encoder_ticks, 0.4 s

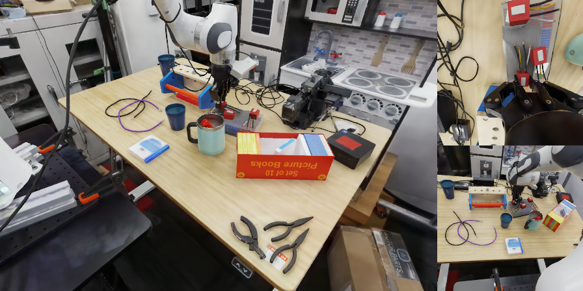R joints -18 59 18 -85 -22 139 -94, 689 -29 62, -3 3 -100, -98 -20 2, 31. Camera 55 -589 533, 58 52 -63, 66 -75 -1
1844,2721,2250,1084,1803,3632,973,31

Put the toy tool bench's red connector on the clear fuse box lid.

1859,2739,2238,1106,1789,3649,980,0
